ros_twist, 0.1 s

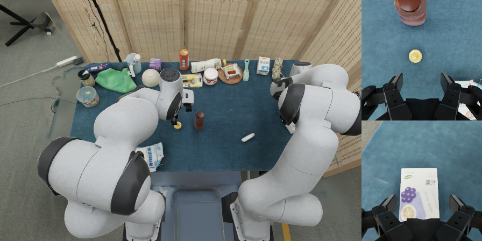R 431 -528 41, -45 -17 -88, -37 93 1, 85. L 403 102 167, 0 0 -100, -100 -2 0, 62. Camera -45 53 1088, 42 2 -91, 0 -100 -2

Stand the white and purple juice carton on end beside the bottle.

right_twist: {linear: {x: -0.009, y: -0.002, z: -0.012}, angular: {x: 0.00, y: 0.00, z: 0.00}}
right_gripper: {position: 0.085}
left_twist: {linear: {x: 0.000, y: 0.000, z: 0.000}, angular: {x: 0.00, y: 0.00, z: 0.00}}
left_gripper: {position: 0.062}
